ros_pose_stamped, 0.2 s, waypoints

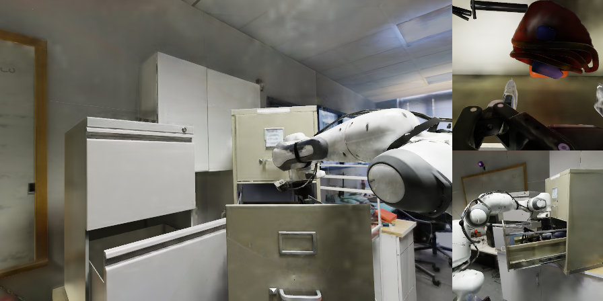R 546 -243 277, -9 -8 -99, 72 -70 -1, 88. Camera 46 515 552, 80 -60 3, -60 -80 -3
pose: {position: {x: 0.5460, y: -0.2434, z: 0.2770}, orientation: {x: 0.919, y: 0.388, z: -0.059, w: 0.019}}
gripper: {position: 0.0876}

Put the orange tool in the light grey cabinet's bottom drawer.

pose: {position: {x: 0.5418, y: -0.2439, z: 0.2433}, orientation: {x: 0.918, y: 0.393, z: -0.049, w: 0.028}}
